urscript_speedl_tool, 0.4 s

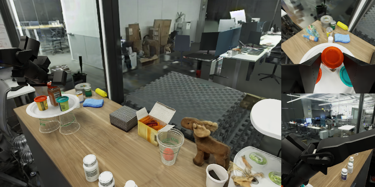R -394 291 690, 3 68 73, 100 0 -3, 41. Camera 510, 0 44 90, 100 1 0

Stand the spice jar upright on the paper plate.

speedl(in_tool([-0.016, 0.001, 0.011, 0.00, 0.00, 0.00]), a=5)
rq_move(151)
